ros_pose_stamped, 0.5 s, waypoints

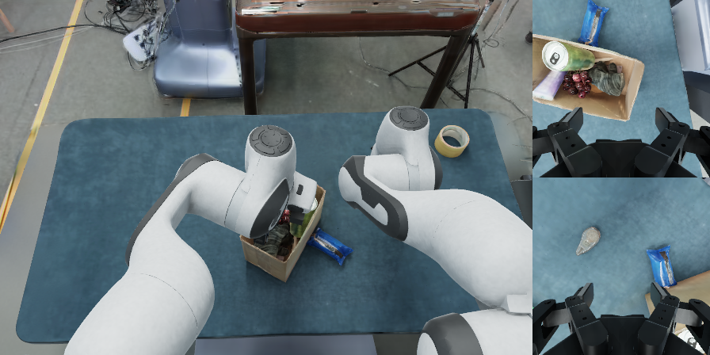R 447 -235 207, -1 -2 -100, -61 79 -1, 70. L 362 30 277, 1 2 -100, -96 29 -1, 85. Camera -25 27 1166, 49 1 -87, 0 -100 -1
right_pose: {position: {x: 0.4474, y: -0.2346, z: 0.2070}, orientation: {x: 0.321, y: -0.947, z: 0.008, w: 0.010}}
right_gripper: {position: 0.0697}
left_pose: {position: {x: 0.3617, y: 0.0302, z: 0.2771}, orientation: {x: -0.598, y: 0.802, z: 0.003, w: 0.011}}
left_gripper: {position: 0.0850}

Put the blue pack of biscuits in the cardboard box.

right_pose: {position: {x: 0.4448, y: -0.3734, z: 0.1793}, orientation: {x: 0.182, y: -0.983, z: 0.000, w: 0.001}}
left_pose: {position: {x: 0.3870, y: -0.0974, z: 0.2015}, orientation: {x: -0.530, y: 0.848, z: 0.002, w: 0.000}}
